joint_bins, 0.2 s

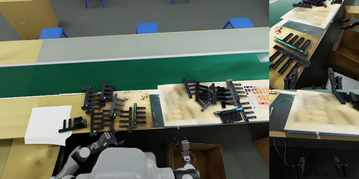R joints -49 5 23 -101 5 -11 16, 253 -388 0, 88 -6 -47, -1 -99 11, 70. L joints 29 52 21 -126 -18 9 -21, 270 54 127, 41 -80 -43, -89 -46 0, 70. Camera 35 -49 1203, 48 -1 -87, -6 -100 -2

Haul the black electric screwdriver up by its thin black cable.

135 127 125 143 125 118 124 255 118 121 139 136 135 125 121 255
